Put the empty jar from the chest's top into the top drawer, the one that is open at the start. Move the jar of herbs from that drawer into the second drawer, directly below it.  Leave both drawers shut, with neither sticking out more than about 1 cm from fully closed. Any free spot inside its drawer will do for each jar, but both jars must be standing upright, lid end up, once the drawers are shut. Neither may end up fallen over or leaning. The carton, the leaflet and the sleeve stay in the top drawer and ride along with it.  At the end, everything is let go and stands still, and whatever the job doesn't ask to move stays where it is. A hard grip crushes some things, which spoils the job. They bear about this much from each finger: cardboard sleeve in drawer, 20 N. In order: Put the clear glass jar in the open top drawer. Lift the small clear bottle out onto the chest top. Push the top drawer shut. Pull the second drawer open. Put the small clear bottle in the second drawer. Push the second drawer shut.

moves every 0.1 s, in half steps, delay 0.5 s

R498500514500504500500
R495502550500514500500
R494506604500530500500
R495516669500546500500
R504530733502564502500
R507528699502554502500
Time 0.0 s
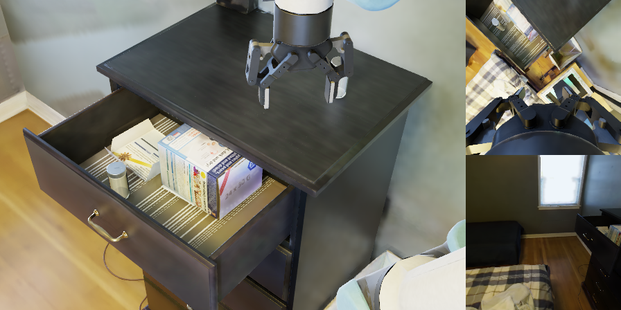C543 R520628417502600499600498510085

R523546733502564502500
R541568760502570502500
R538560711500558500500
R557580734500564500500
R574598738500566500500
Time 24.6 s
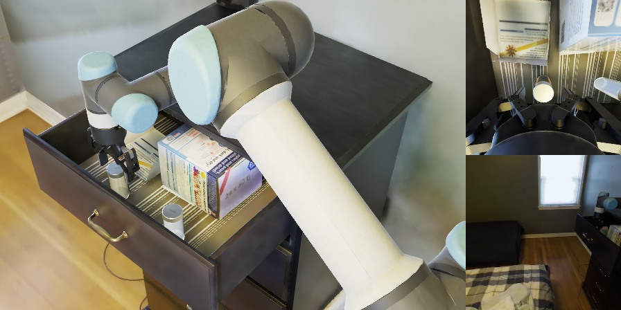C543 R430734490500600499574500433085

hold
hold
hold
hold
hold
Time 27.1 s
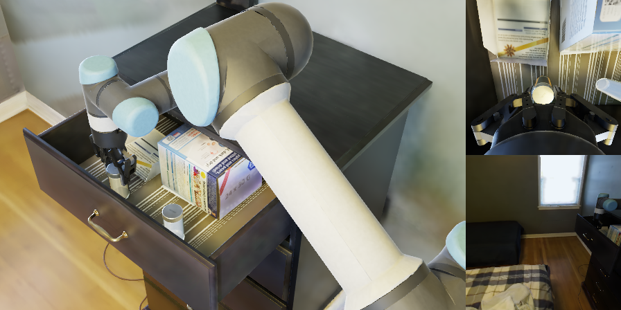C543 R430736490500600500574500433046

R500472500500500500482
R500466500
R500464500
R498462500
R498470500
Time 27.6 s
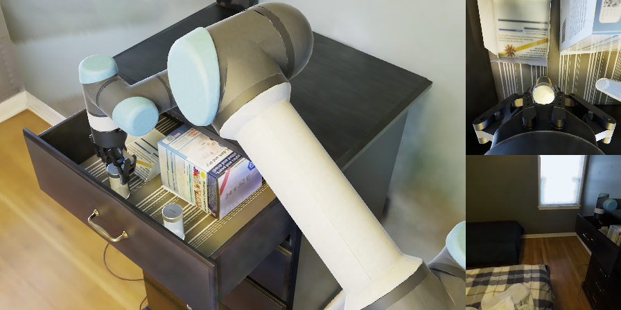C543 R430735490500600500574500433042

R498478500
R498486500
R500490500
R500494500
R500496500
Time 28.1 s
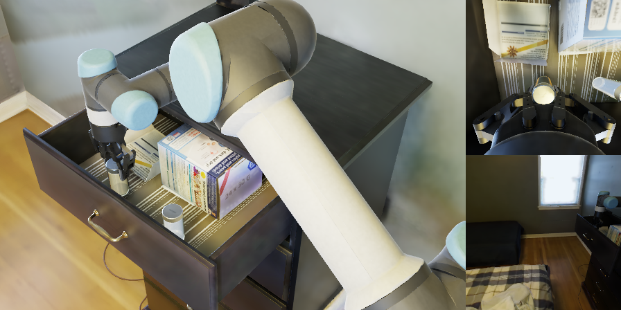C543 R430731490500600500574500433042

hold
hold
hold
hold
R506472503
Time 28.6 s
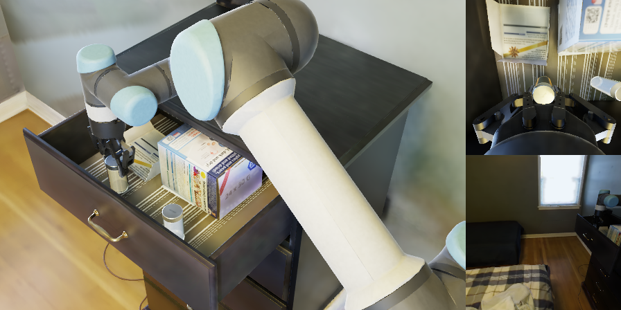C543 R430729490500600500574500433042

R524400505
R550310505
R579232497
R571270496
R581264485
R571308481
R553362485
R536412489
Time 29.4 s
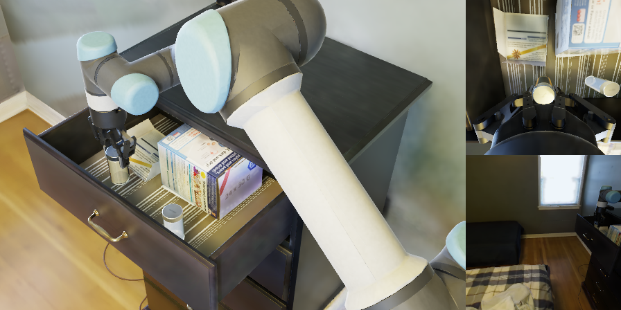C543 R434715491500600500574500433042

R521452493
R510478497
R506490499
R504496501
hold
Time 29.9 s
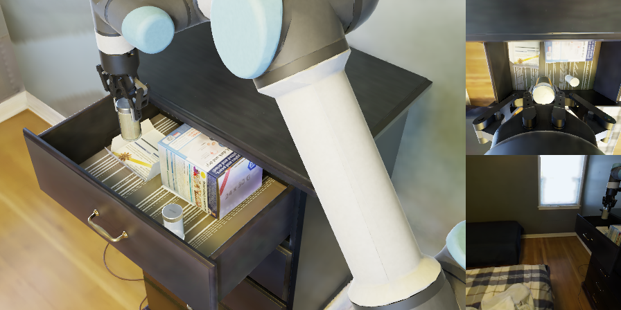C543 R444685489500600500574500433042

hold
hold
hold
hold
R536502549
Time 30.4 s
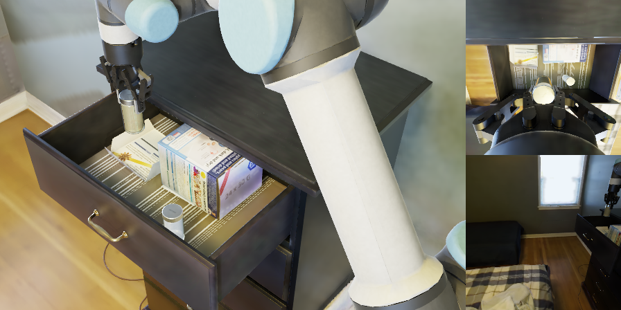C543 R445682488500600500574500433042

R627500651
R725500741
R708502718
R665504666
R651504636
R601506589
R570506560
R542506536
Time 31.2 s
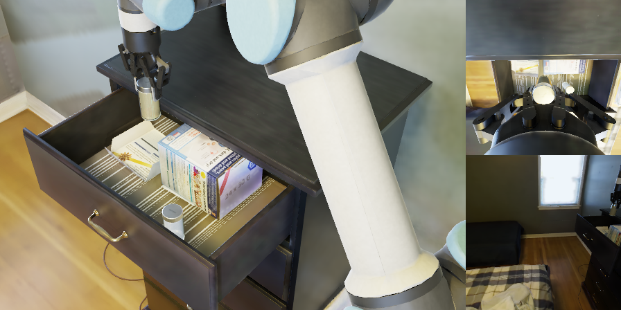C543 R457682503500600500574500433042

R522508519
R509508509
R503506505
R498506500
R496502497
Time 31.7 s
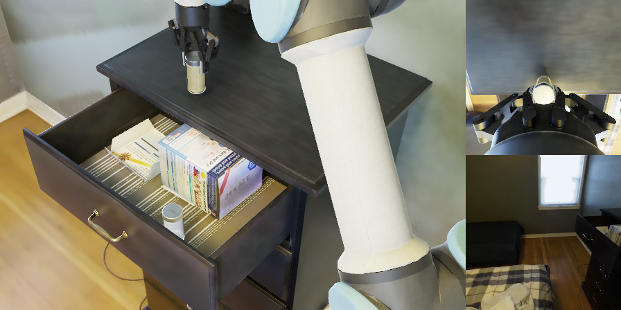C543 R479681523500600500574500433042

R496502497
R496500497
R496498497
R496498497
R496498497
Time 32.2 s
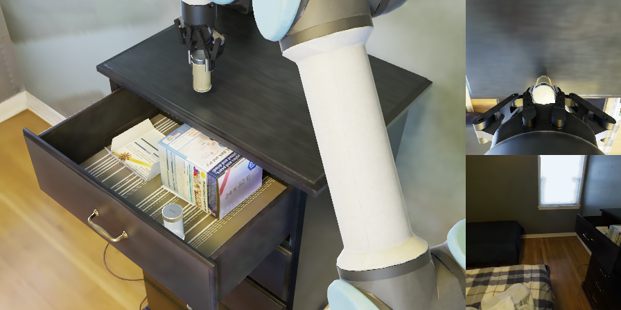C543 R480682524500600500574500433042

hold
hold
hold
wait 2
R502504500
R502508500
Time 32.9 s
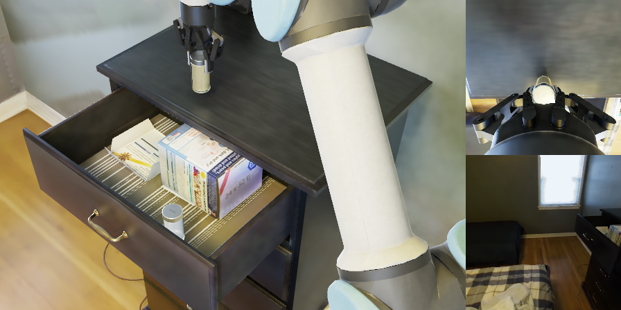C543 R480682524500600500574500433042

R502516500
R502524500
R502526500
R502526500
R502520500
R502516500
R502512500500500500514
R502510500500500500514
R502508500500500500514
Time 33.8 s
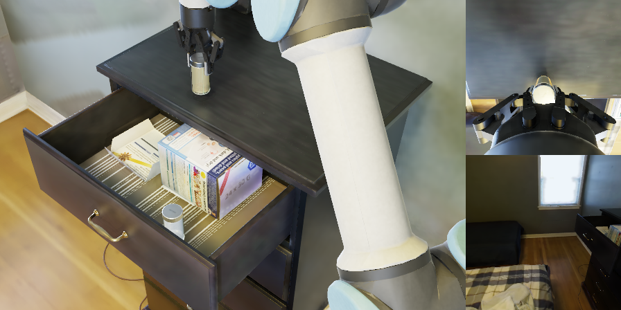C543 R480684524500600500574500433042

R502506500500500500514
R502504500500500500514
hold
hold
hold
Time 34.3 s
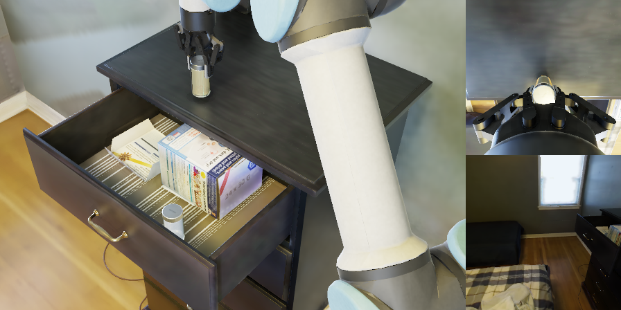C543 R480686524500600500574500433042

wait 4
R498498500500500500518
R498496500500500500518
R498490500500500500518
R498484500500500500518
R498472500500500500523
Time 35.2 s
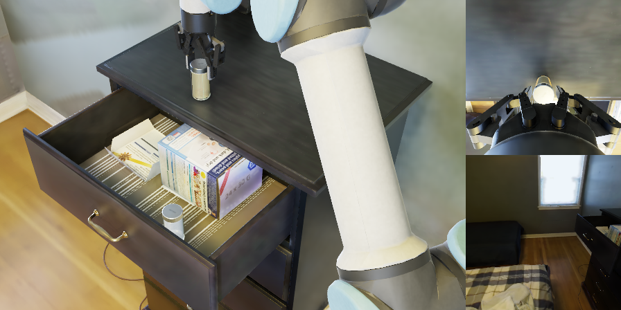C543 R480686524500600500574500433055

R498462500500500500512
R498452502500500500512
R498444502502500500512
R498440502502500500507
R498444502
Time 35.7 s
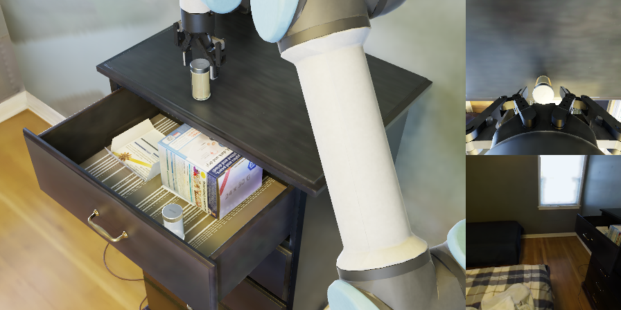C543 R480686524500600500574500433073

R498448502
R498452502
R498462502
R498470502
R498478502
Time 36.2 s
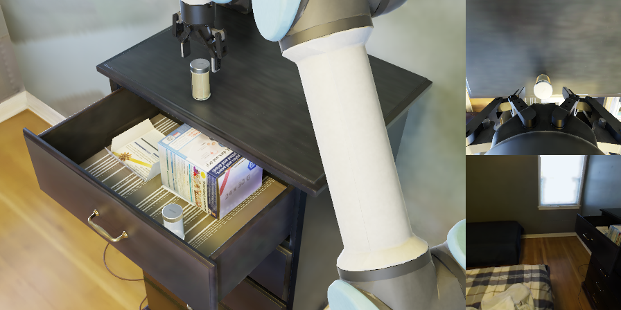C543 R480681524500600499574499433085

R498484502
R498488502
R498492500
R498496500
hold
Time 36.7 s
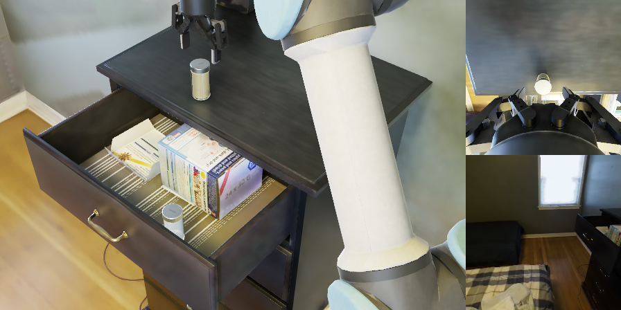C543 R480676524500600499574499433085

hold
hold
hold
hold
hold
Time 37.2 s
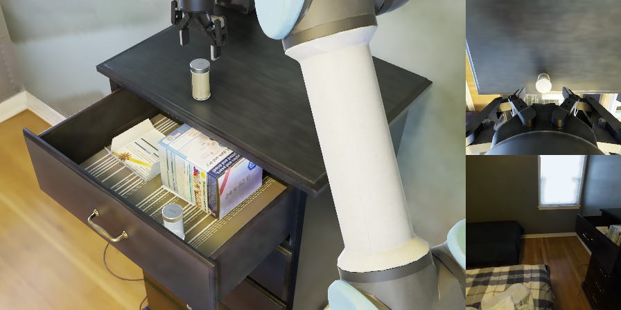C543 R480674524500600500574500433085

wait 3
R491510491499502496500
R468530465500502486500
R433558428502504472500
R395588383508506457500
R361612338516506442500
R382594361515504452500
R367600332528504445500
R357602307540500441500
R386582341535498452500
R376582315549494452500
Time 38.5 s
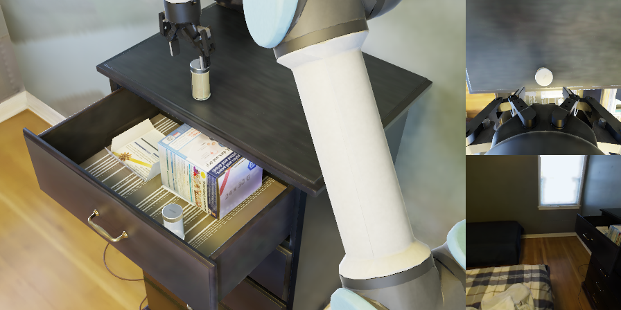C543 R473679517510600501573494432085

R372576301559490456500
R399558339549490466500
R395554326557486469500
R399546327558484476500
R405540336557482482500
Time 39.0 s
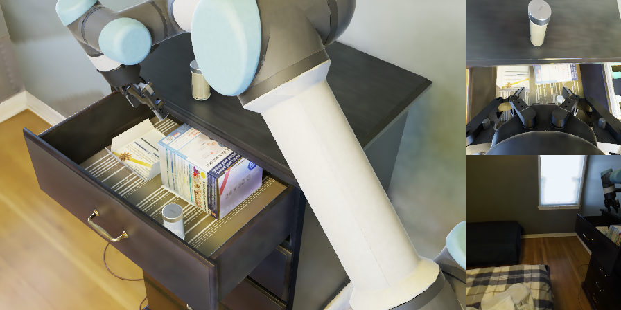C543 R452693492537592515569484429085

R424532362548484486500
R451522404534488490500
R472514442519492495500
R486510468510496497500
R496508485
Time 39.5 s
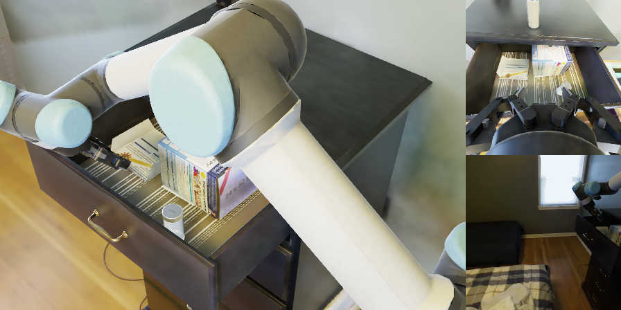C543 R436702466551575541570491429085

R499508492
R501506496
R502506498
R502504498
hold
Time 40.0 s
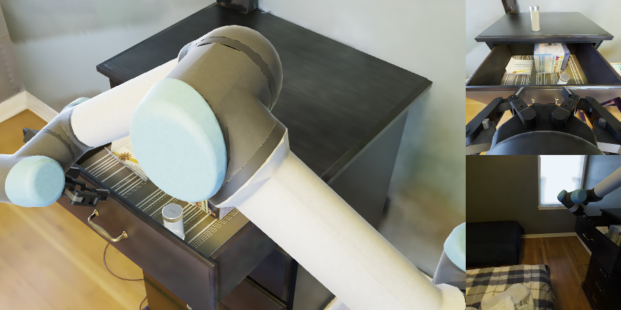C543 R428704452551565557574500433085

hold
hold
hold
hold
R500506502
